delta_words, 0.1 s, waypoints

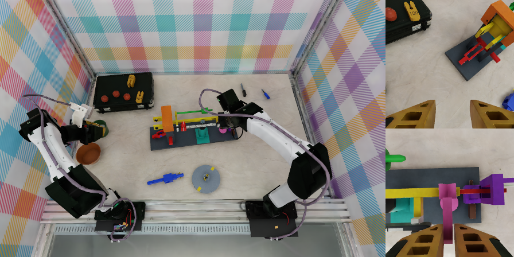R 136 801 500, -6 87 49, 99 0 13, 8. L -357 721 418, 54 64 55, 82 -26 -51, 29. Camera 960, -1 87 50, 100 1 0

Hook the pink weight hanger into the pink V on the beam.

R left 1 away 9 tipright 1 close 8 L down 1 away 1 tipaway 0 open 1
